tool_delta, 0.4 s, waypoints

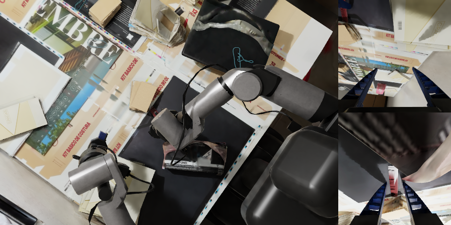R -20 1338 95, -12 98 13, -78 -1 -63, 45. L -244 1179 -18, -23 96 17, -38 8 -92, 102. Camera 1352, 1 100 10, 100 -1 0

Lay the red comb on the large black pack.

R500498504500500500496 L500500500500500500500
